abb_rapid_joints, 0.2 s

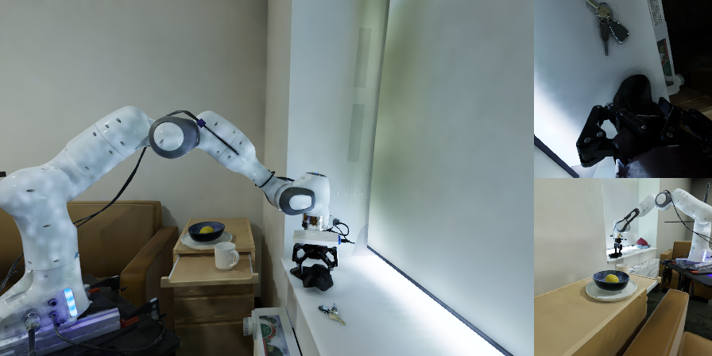R joints -38 52 1 -78 -1 131 -58, 587 -445 70, 1 -1 -100, -34 94 -1, 88. Camera -207 -847 516, 79 60 -13, 61 -79 0
MoveAbsJ [-37.7,51.8,0.7,-78.2,-1.1,131.3,-58.0], vmax, fine, tool0;
g_MoveTo 88.2;

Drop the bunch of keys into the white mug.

MoveAbsJ [-40.4,49.0,2.3,-79.2,0.3,129.4,-62.2], vmax, fine, tool0;
g_MoveTo 88.4;
